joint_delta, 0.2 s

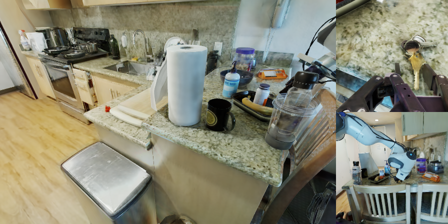R joints -24 18 -23 -116 58 120 58, 512 -324 20, 49 42 -76, 63 -77 -2, 38. Camera 266 594 381, 69 -51 -52, -60 -80 -2

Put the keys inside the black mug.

R497522506509517511475501
